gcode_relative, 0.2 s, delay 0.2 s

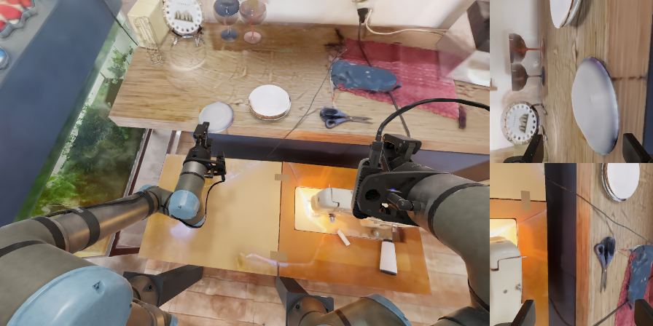R 405 -332 435, 58 -1 -82, 82 0 58, 87. L 588 98 222, 94 0 -34, -34 -1 -94, 72. Camera 235 -103 843, 36 8 -93, 10 -99 -5

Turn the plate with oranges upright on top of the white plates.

T1 G91 G1 X0.0 Y0.0 Z0.0 A0.0 B0.0 C0.0 S87.6
T2 G91 G1 X-0.8 Y0.0 Z-5.3 A-0.3 B-1.6 C0.0 S61.4
